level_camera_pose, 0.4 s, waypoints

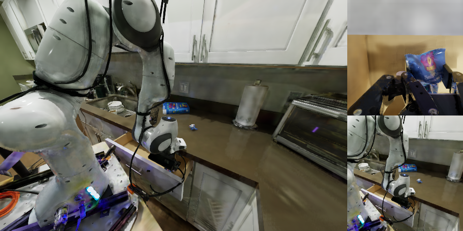R -20 578 435, -1 100 -1, -87 0 50, 43. Camera 448, 1 45 89, 100 -1 0
R495644359499600499413500550043

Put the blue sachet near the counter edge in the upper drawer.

R496647359500600499413500550003
